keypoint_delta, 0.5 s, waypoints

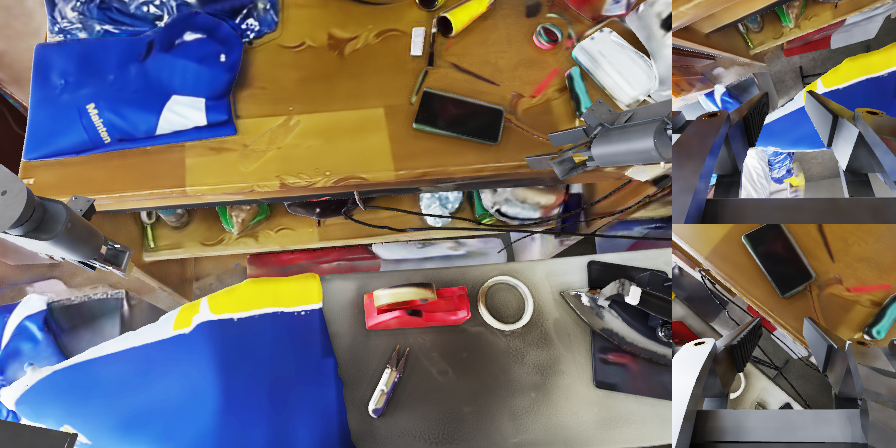R 318 617 339, -35 88 33, 72 2 70, 48. L -304 623 163, -1 100 0, 98 0 -20, 41. Camera 685, 1 94 34, 100 -1 0

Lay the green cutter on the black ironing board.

R557480617540517533585515469 L500500500505500499496500501
